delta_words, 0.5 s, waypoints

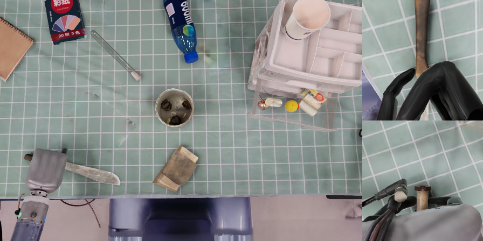R 528 786 44, -30 95 9, 30 0 95, 18, tips 2 96 114, -12 116 142, -13 78 80, -33 85 79, -50 86 72. L -373 789 -41, 0 100 1, 23 -1 97, 23, tips 14 94 117, 35 117 142, 29 86 80, 43 86 70, 61 88 61. Camera 801, -2 99 11, 100 2 0

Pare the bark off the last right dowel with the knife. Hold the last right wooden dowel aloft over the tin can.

R up 43 tipright 1 close 18 L right 1 up 42 near 2 tipaway 0 close 23i500500500l500500500
